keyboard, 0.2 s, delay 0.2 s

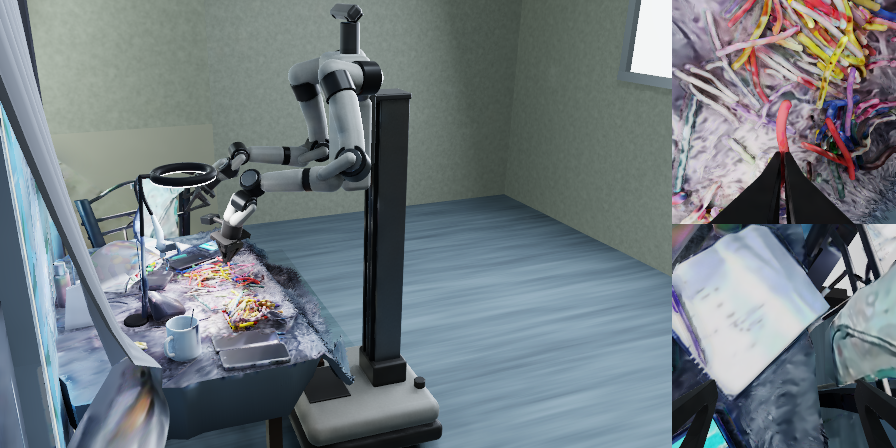R -503 685 2096, -73 67 -12, -33 -20 92, 89. L -318 740 1729, -24 95 20, 62 -1 79, 3. Base. Camera 835, 0 34 94, 100 0 0

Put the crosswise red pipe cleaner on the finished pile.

L> d13 r3 s49 i1 q6 j2 x3
